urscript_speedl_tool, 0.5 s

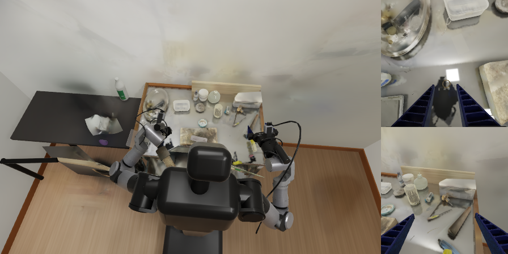R 401 1045 599, -16 26 95, 99 -1 17, 103. L -149 1172 640, 13 79 59, 99 -5 -16, 41. Camera 1240, 1 87 49, 100 -1 0

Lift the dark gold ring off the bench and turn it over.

speedl(in_tool([0.000, 0.000, 0.000, 0.00, 0.00, 0.00]), a=5) # right
rq_move(0) # right
speedl(in_tool([-0.025, 0.004, 0.036, 0.11, -0.38, -0.08]), a=5) # left
rq_move(157) # left
